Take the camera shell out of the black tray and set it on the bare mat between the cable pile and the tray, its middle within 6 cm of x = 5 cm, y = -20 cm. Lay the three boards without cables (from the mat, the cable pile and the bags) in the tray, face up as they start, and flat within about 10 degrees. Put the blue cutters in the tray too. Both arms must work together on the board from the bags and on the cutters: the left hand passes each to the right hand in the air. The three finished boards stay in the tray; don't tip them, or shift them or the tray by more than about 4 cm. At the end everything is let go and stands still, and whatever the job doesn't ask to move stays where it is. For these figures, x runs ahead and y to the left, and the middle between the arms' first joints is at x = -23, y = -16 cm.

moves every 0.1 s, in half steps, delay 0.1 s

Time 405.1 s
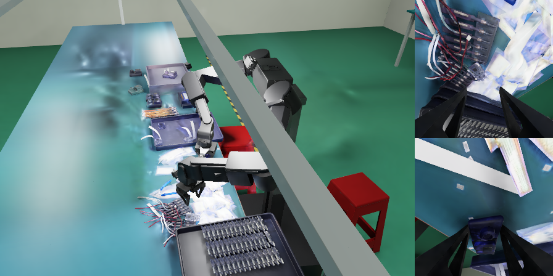C535 R502767585503599517404499527054e481678639 L488746487508599494570499571060e551673457

hold
hold
hold
hold
R502500501501500498515
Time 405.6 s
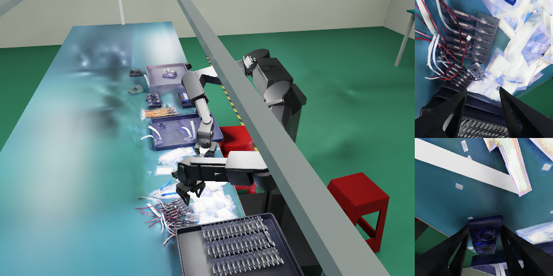C535 R502767586503598517404499527054e481678639 L488746487508599494570499571060e551673457

R502500501501500498515
R500500500500500500513
hold
hold
hold
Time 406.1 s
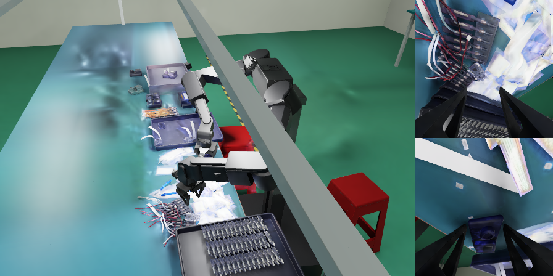C535 R503767586504598517404499527067e481677639 L488746487508599494570499571060e551672457

hold
R498480499498506503500
R500460500494510505500
R499430487487516505500 L498506499500492500500
R495408477483520507500 L496514495500484500500e492488501
R465434433479524512500 L495526494501474498500e488494503
R447470403479526512500 L493530483497466498500
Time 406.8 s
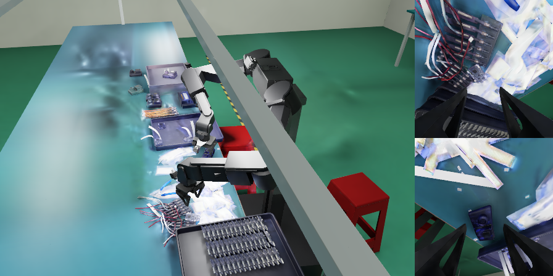C535 R499755583500600509410496544067e481674642 L487748487508600495564499577060e550672457

R434500383480528510500 L487540483500456500500
R433508381481530509500 L491550489501452498500
R428510387483534510500 L492550494502460497500
R426508387483532510500 L482540504503466500500e475518514
R439514400486526509500 L482528504503474500500e476510512
